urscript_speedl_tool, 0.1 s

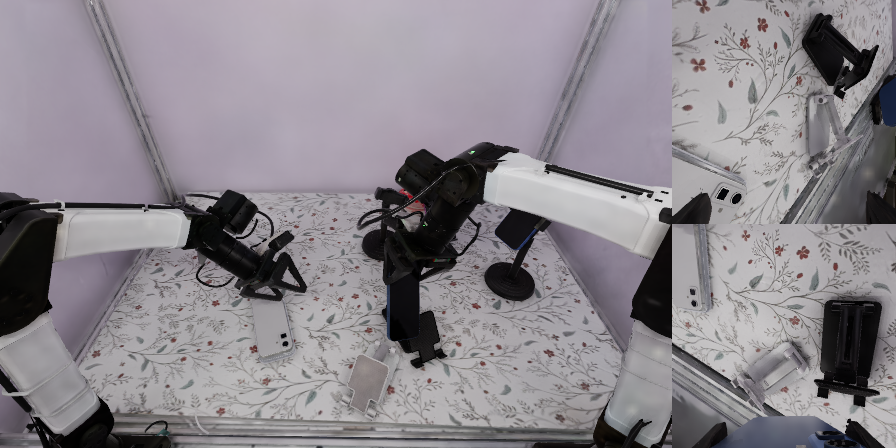R 116 485 424, -35 94 -3, 87 34 36, 72. L -105 546 442, 72 69 -10, 62 -70 -36, 94. Camera 668, -1 64 77, 100 2 0

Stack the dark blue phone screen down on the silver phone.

speedl(in_tool([0.077, -0.061, 0.057, 0.98, 0.28, -0.29]), a=5) # right
rq_move(105) # right
speedl(in_tool([0.046, 0.030, 0.019, -0.90, 0.04, 0.74]), a=5) # left
rq_move(0) # left
